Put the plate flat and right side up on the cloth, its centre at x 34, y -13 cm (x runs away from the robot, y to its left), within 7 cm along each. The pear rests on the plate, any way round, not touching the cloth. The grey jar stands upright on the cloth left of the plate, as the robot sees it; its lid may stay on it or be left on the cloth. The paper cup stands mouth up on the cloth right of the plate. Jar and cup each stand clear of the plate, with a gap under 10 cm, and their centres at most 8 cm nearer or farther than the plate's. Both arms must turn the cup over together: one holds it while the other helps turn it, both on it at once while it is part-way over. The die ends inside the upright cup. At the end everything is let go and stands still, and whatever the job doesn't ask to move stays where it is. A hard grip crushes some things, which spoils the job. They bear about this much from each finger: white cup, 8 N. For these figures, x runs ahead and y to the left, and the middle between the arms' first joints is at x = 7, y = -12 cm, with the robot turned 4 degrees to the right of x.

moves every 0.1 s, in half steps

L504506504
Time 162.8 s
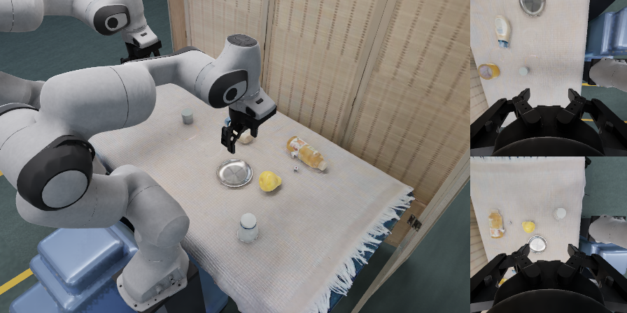C548 R504685431501600501430502428085e419603346 L415689519500600500429500429085e331603436

L510510506500496500500
L525532521500490500500
L542554534500482500500
L564592551498472502500
L581624564496466504500
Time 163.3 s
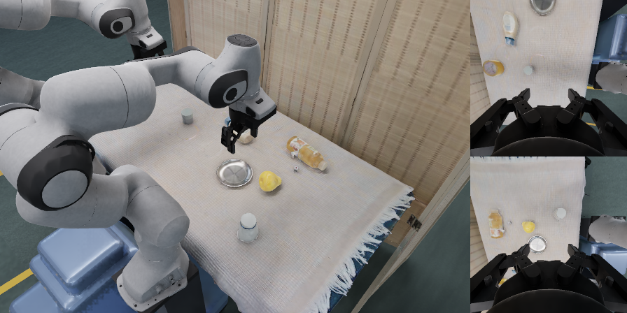C548 R504685431501600501430502428085e419603346 L420693524503600503435504424085e337600441

L591652570494462506500
L597668575492460506500
L593668574492462506500
L589664570492464504500
L577656562494470504500
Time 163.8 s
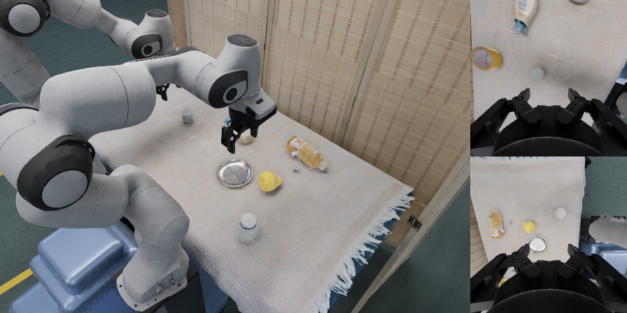C548 R504685431501600501430502428085e419603346 L434718534502600502452503412085e360594463

L568646553494474504500
L550622540496480502500
L537600532498486502500
L523566521500492502500
L513542515
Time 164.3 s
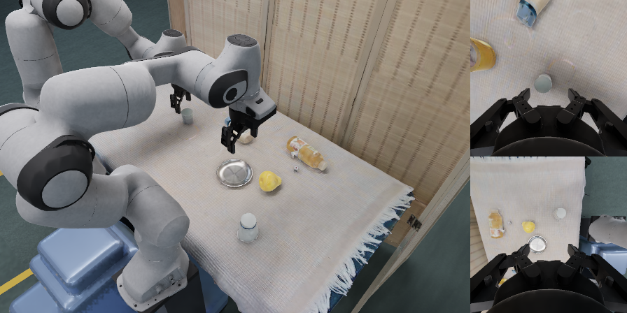C548 R504685431501600501430502428085e419603346 L442741541501600499463500407085e379600482

L508520510
L504510508
L504506506
L502508506
L502508504
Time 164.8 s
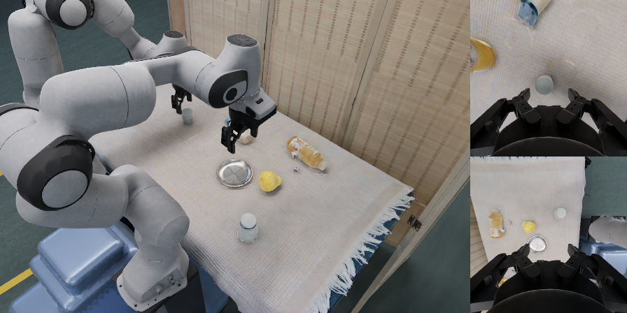C548 R504685431501600501430502428085e419603346 L443742541501600500463500407085e380601483

L500508504
L502508504
L502508504
L502508502
L502506502
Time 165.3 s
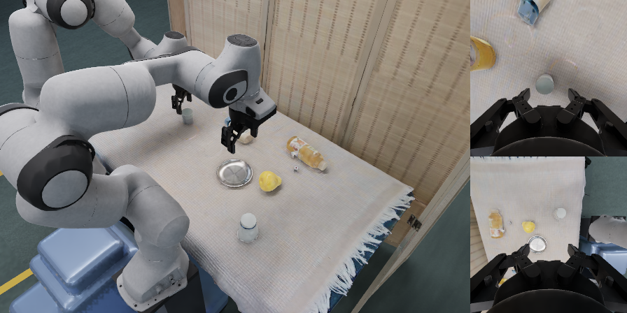C548 R504685431501600501430502428085e419603346 L443742542500600500464500407085e380601484

hold
hold
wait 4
L500498502
L504498504
L508500510
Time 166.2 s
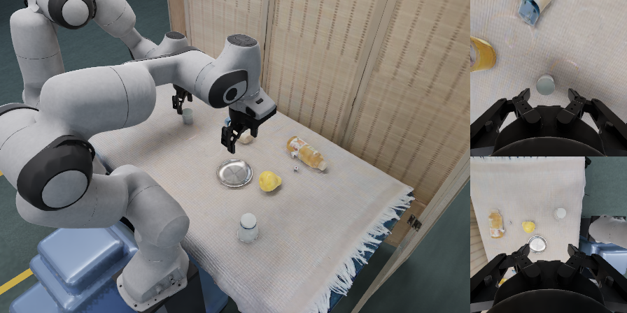C548 R504685431501600501430502428085e419603346 L444743542500600500464501407085e381602485

L513502517
L513514517
L509528514
L506544510
L502554506
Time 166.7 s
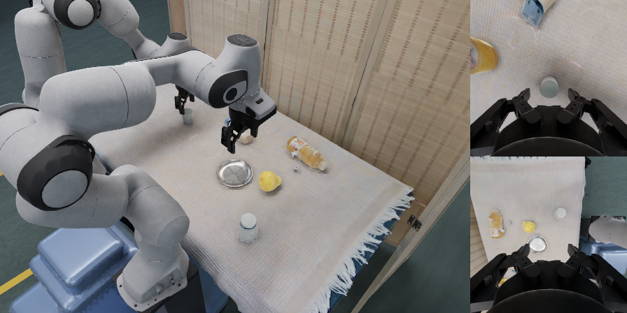C548 R504685431501600501430502428085e419603346 L445746544501600500463501407085e383603487

L500556504
L498552504
L498540506
L498530506
L498522508
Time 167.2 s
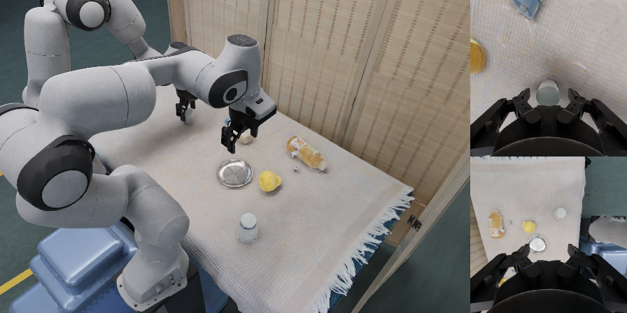C548 R504685431501600501430502428085e419603346 L446754543500600500463500407085e387607492

L498520508
L498516508
L496516508
L494518508
L494516508
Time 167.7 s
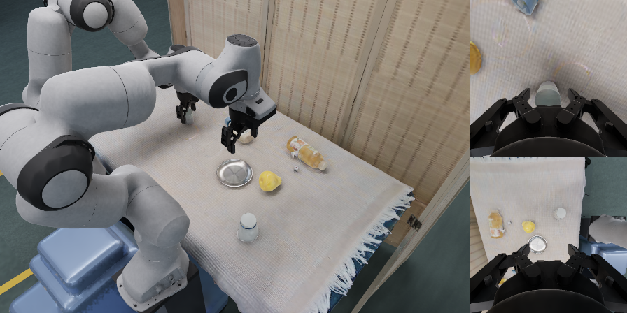C548 R504685431501600501430502428085e419603346 L446757543501600500463500407085e389608494

L494514508
L496508508
L496504508
L496502510
L496502510
L496502508
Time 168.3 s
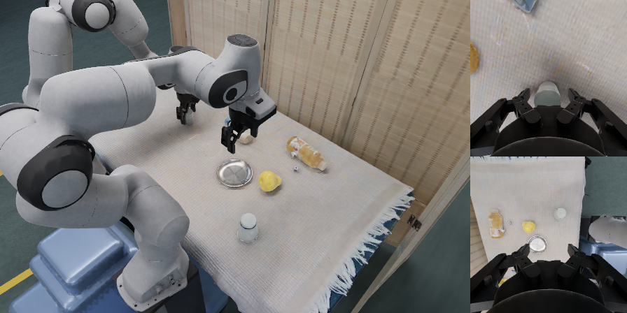C548 R504685431501600501430502428085e419603346 L445758543501600500463500407085e389609494

L496502508
L498502504
hold
L504500498
L504500496
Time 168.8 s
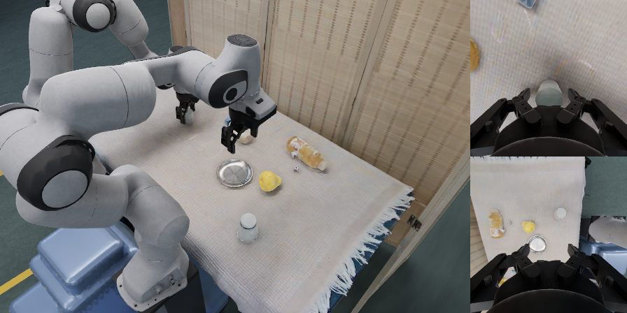C548 R504685431501600501430502428085e419603346 L445758544500600500464500407085e390609494

hold
hold
hold
hold
hold
L500500500498498500460
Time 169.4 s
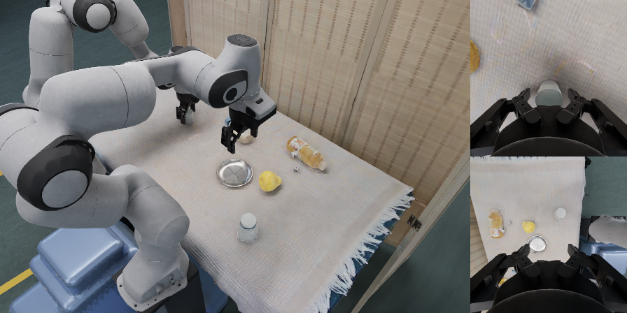C548 R504685431501600501430502428085e419603346 L445758544500600500463500407085e390609494

L500500498498498500460
L500500498498498500460
L500500498498498500460
L500500498498500500460
L500500498498500500460
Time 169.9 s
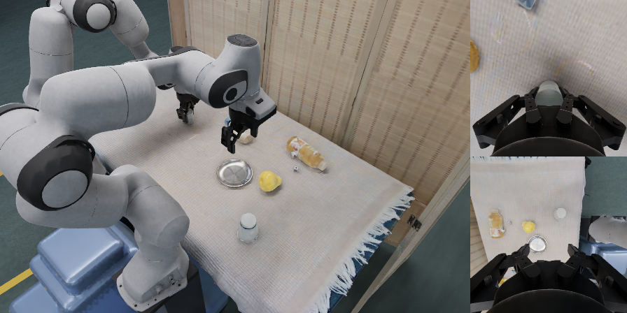C548 R504685431501600501430502428085e419603346 L445758544500600500464500407047e390609494

L500500500500500500460
L500500500500500500460
hold
L500494500
L500488500
L498476494
L494466490498498500490
L484450463498492500490
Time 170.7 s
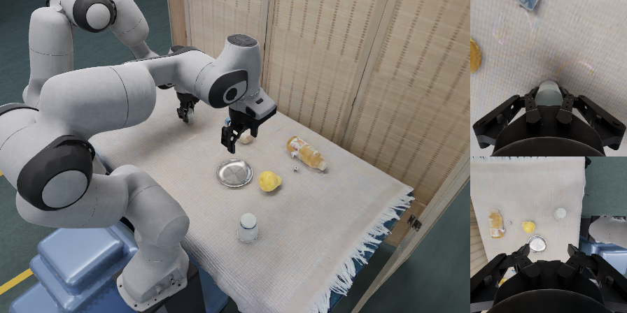C548 R504685431501600501430502428085e419603346 L445758545500600500464500407047e389608493

L475436437498488500490
L459436392500480500490
L443438353500476500490
L428454325500472500490
L421466312502470500490
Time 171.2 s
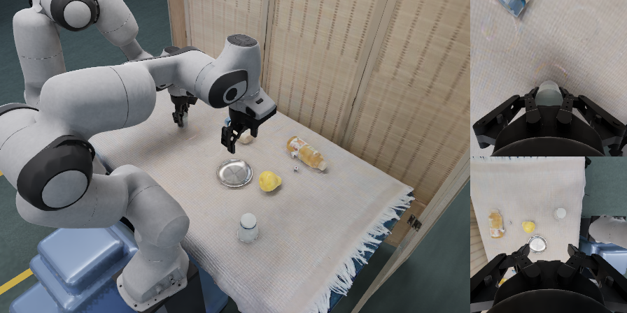C548 R504685431501600501430502428085e419603346 L442751530499600499476498403047e383602484

L420488320504470498490
L424504328504470496490
L434520359504474496490
L443528387504478496490
L461530428504486496490
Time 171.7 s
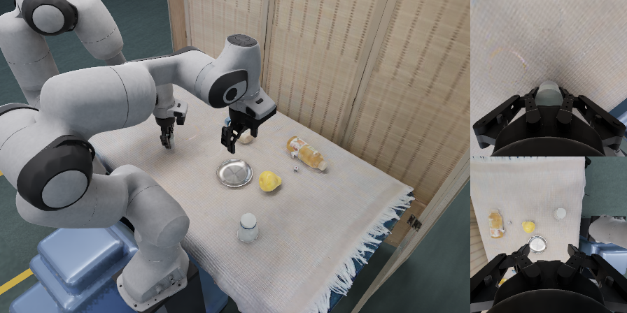C548 R504685431501600501430502428085e419603346 L430754499499600499496499400047e377597472

L474528459502492496490
L483524479
L489522487
L490518490
L490514490
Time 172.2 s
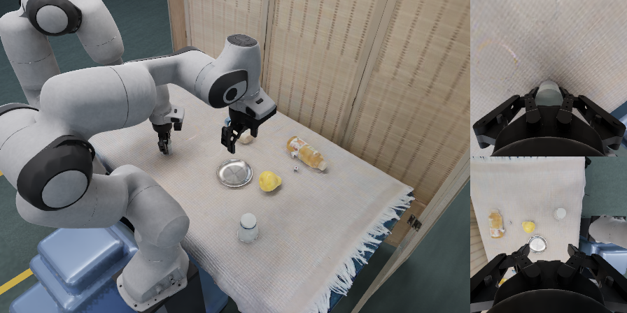C548 R504685431501600501430502428085e419603346 L428757496500600499499499400047e379598473

L490510494
L490506496
L492504496
L492504496
L490504496
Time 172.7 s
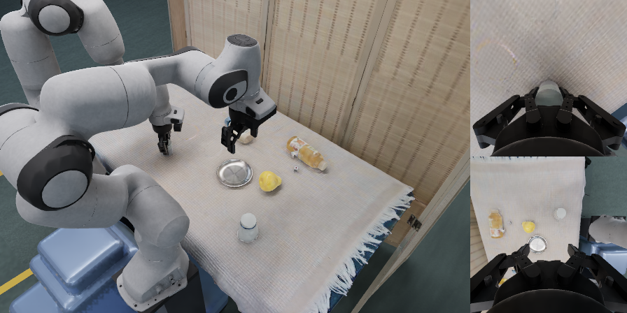C548 R504685431501600501430502428085e419603346 L428758496500600500498500400047e379599473

L490504496
L494502496
L498500496
hold
hold
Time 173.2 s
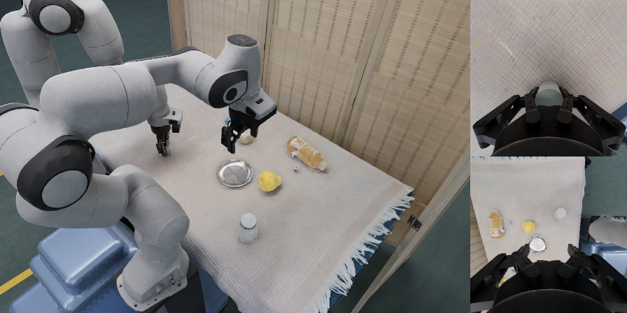C548 R504685431501600501430502428085e419603346 L427758495500600500498500400047e380599474

hold
hold
hold
L500498502500500500531
L500498502500500500531
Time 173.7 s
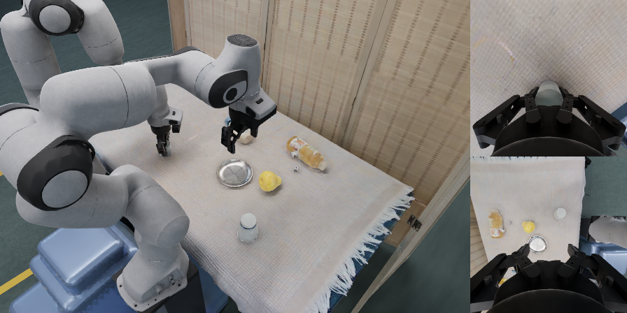C548 R504685431501600501430502428085e419603346 L427758495500600500498500400050e380599474

L500498502500500500531
L500498502500500500524
L502498502500500500511
hold
hold
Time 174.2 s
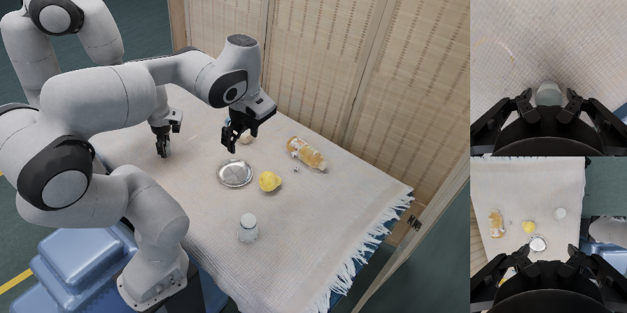C548 R504685431501600501430502428085e419603346 L427758495500600500498500400078e380599473

R500506506500500500460 L500494502
R499510512500498500460 L500490502
R501530532500496500462 L500480502
R502550554500492500478 L500470502
R500586586498488502493 L498452500
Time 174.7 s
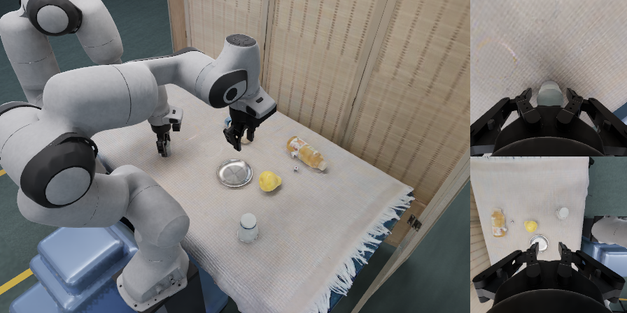C548 R504685433503600502431504428045e420603347 L428758496501600500499500400078e379598473

R497616608496486504500 L496438500
R496642624496484508500 L491416512500500502500
R496656632496486510500 L487400521500496502500
R498666634496486510500 L478376551500486500500
R500670636496488508500 L470358579500478500500
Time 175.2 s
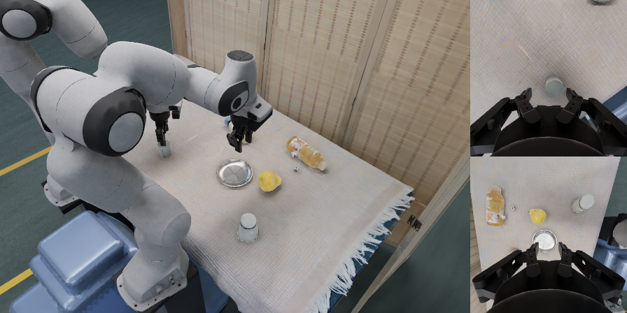C548 R505710455503600502441504419045e439595368 L427743500499600500505500400078e363595461

R502668632496488508500 L463354612500468498500
R502666626496490508500 L456358630500464498500
R505656608496490506500 L454376638500462500500
R508646594496492504500 L454394638498462502500
R507620570496494502500 L461422618498468504500
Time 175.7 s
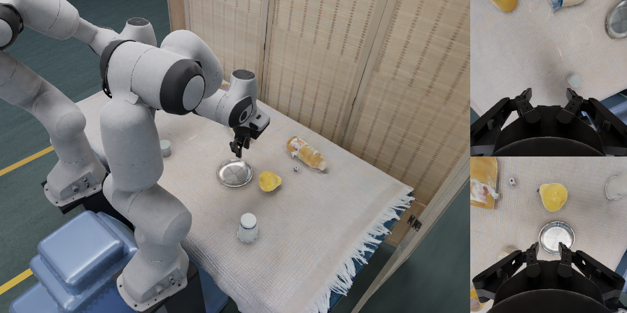C548 R504737474499600501447501415045e459599394 L420718524503600502530501405078e348596450

R506598552 L467444601496472506500
R505566532 L479468567496482506500
R503542520 L488486543496486506500
R503522512 L495500522496492508500
R502512510 L496506510496496508500
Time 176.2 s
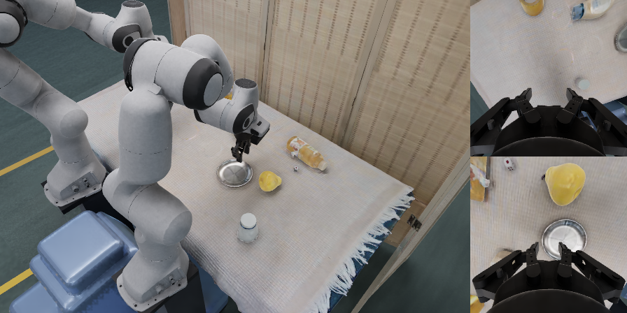C548 R505747478498600500449499414045e467604404 L417711535503600502541501409078e350595450

R502508508 L496506506496498508500
R502508508 L496506504496500506500
R502510506 L496504504496500506500
R500510506 L496504504496500506500
R500510506 L496502506496500506500
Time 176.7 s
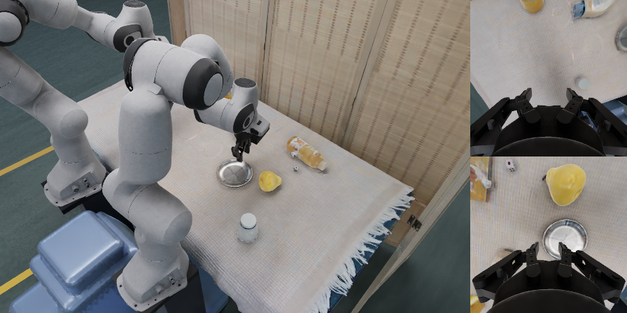C548 R505747478499600500448500414045e467604404 L417712535502600501541500409078e350595452

R500510504 L498502506
R502508504
R502504502
hold
L500498496
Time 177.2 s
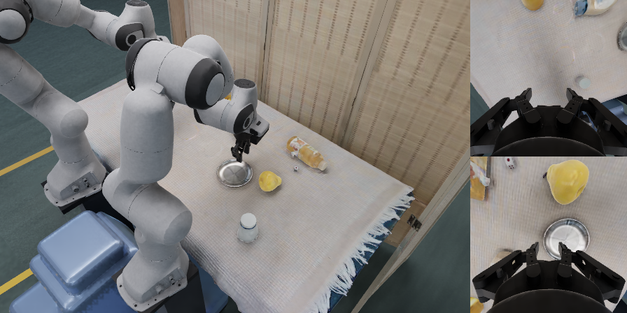C548 R505749479499600500448500414045e467605406 L417712536500600499541499409078e352595453

L500498496
L500498496
hold
hold
hold
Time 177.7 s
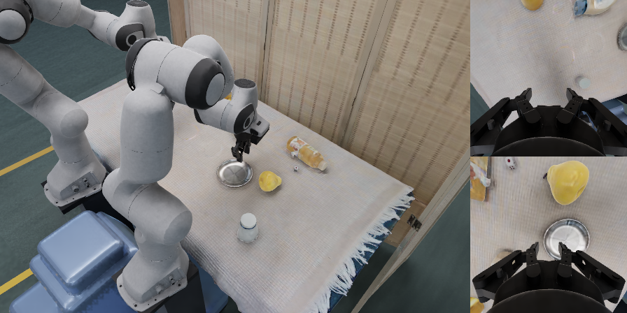C548 R505749479499600500448500414045e467605406 L417712536500600500541500409078e352595453

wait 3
R500498502
R500498506
R499500512
R501502520
R501516518
R501530516
R502546510
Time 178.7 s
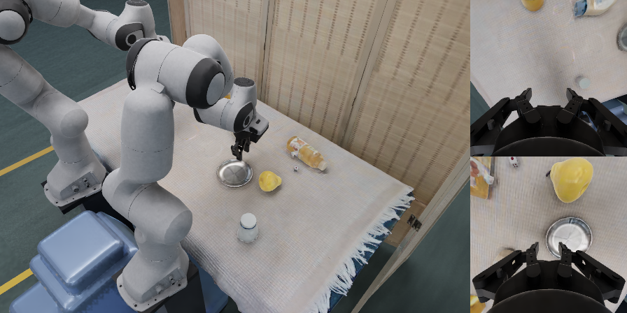C548 R505749481500600500448500414045e468606407 L417712536500600500541500409078e352595453

R502552508
R502548506
R502542506
R502534506
R502528506
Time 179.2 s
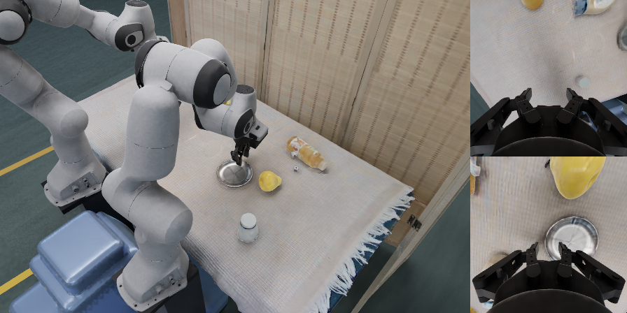C548 R504756481500600500448500414045e470609411 L416712536500600500541500409078e352595453

R504520506
R504520506
R502520506
R502520506
R502520506
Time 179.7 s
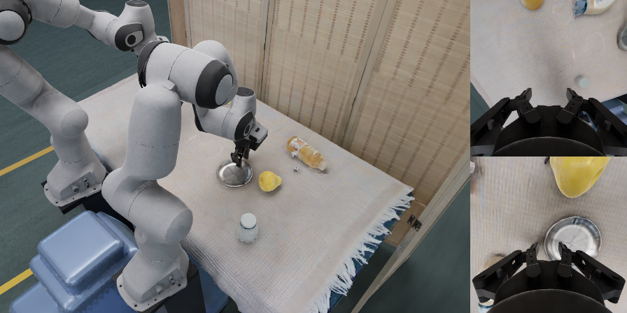C548 R504758481500600500449500414045e471610412 L416712536500600500541500409078e352595453

R502516506
R504512506
R504510506
R504508506
R502508504
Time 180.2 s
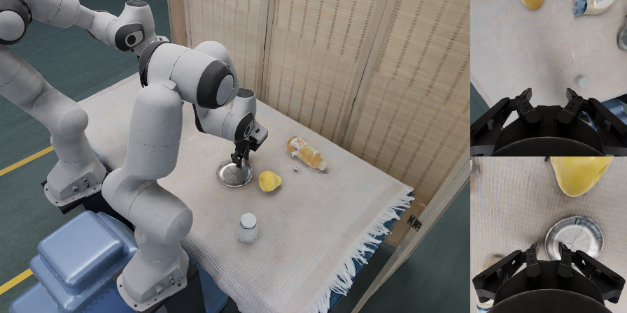C548 R505759481500600500448500414045e472611413 L416712536500600500541500409078e352595453

R502506504
R500504502
hold
hold
hold
hold
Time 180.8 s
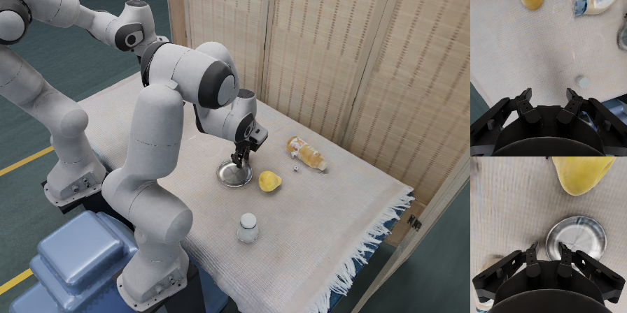C548 R505760482499600500448500414045e472611414 L416712536500600500541500409078e352595453

R500498498500500500460
R500498498500500500460
R500498498500500500460
R500498498500500500472
R498502496500500500483
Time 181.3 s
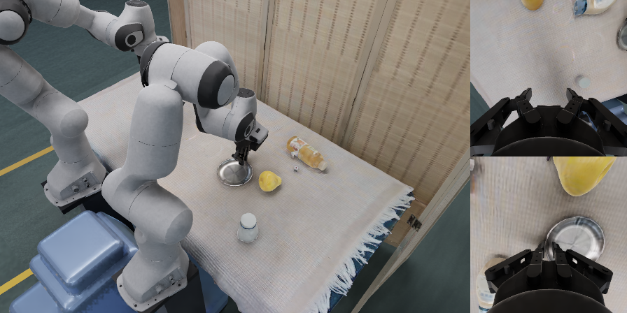C548 R505760482500600500448500414017e472611414 L416712536500600500541500409078e352595453

R498504496500500500483
R496504496500500500484
R496504496
R498504496
R498504496
R498504494
R498504496
R498504496
R498504496
R498504496
R498504496
R498502496
R498502496
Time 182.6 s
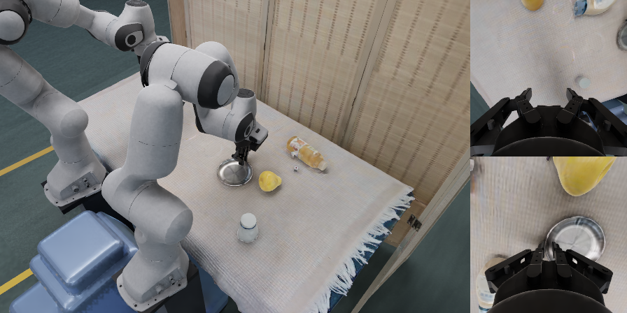C548 R505760482500600501448501415017e472611413 L416712536500600500541500409078e352595453

R498502496
R498502496
R498502496
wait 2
R498498498
R498494498
R498484498
R498476498
R498458498
R498440498
R498414498
R498390498
R494368500500500502485
R488354499500500504487
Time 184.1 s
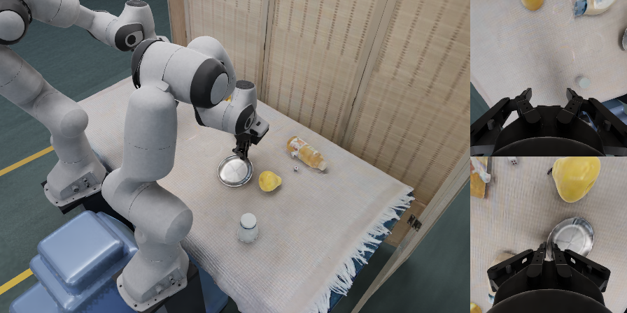C548 R506750482501600499448500414010e468607408 L416712536500600500541500409078e352595453

R464350498496498508489
R442352499492496510491
R406376500483494515493
R378400504477494519494
R353438511473494523494
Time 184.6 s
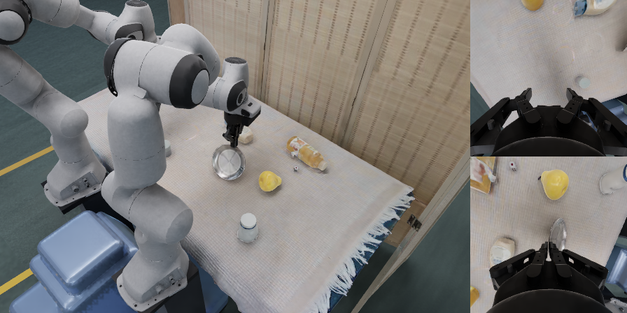C548 R494733480497599488451488414005e459600400 L417712536500600500541500409078e352595453

R341468517469494525495
R339502521469494527496
R341528525467496526496
R364552530471498527496
R386568533475500525496
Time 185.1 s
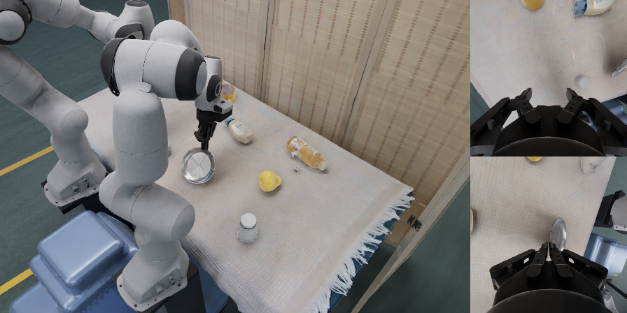C548 R467739479489594468458466416005e458603407 L417712536500600500541500409078e352595453

R422570534483502521496
R448564534489502518496
R469554529493504514495
R479546527498504510494
R483538523502504508494
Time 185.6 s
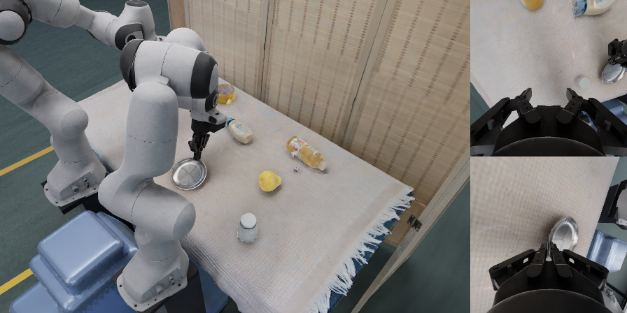C548 R460753479483591461460458419007e462611419 L417712536500600500541500409078e352595453

R485530521502502506494
R487518521502502506494
R489508522
R491500524
R493494524
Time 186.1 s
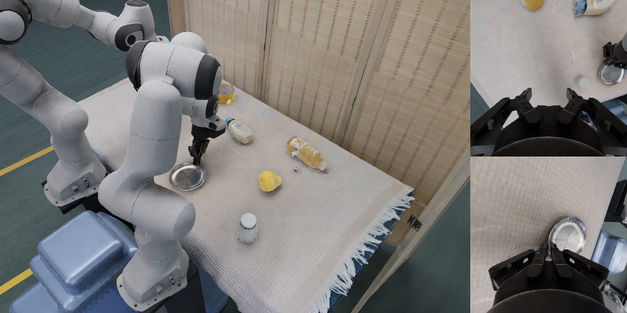C548 R459759479482590461460457419007e464614422 L417712536500600500541500409078e352595453

R493490526
R493490526
R493490526
R493490526
R493490526
R493490522
R493492514
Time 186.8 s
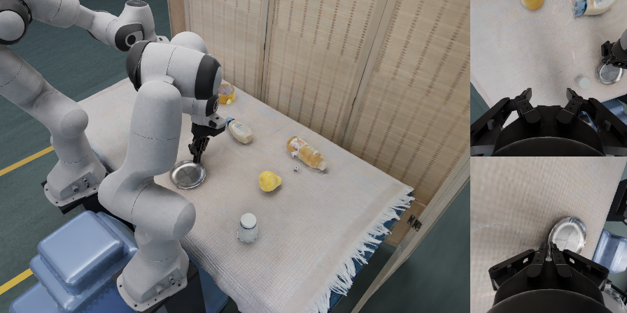C548 R459758482482591462460458418007e464615423 L417712536500600500541500409078e352595453

R494492506
R494494498
R494494494
R496496494
R496496494
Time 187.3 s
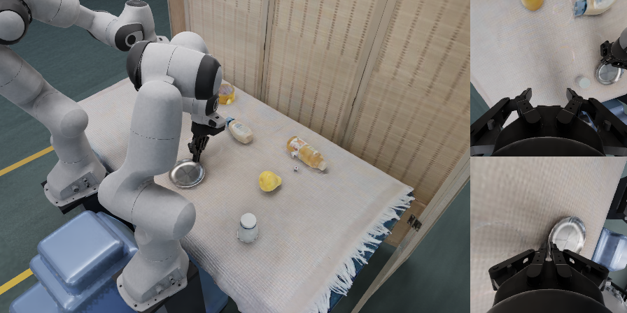C548 R458758482481591462459458419007e464615423 L417712536500600500541500409078e352595453

R498496494
R500496496
R502496496
R502496498
R502496498
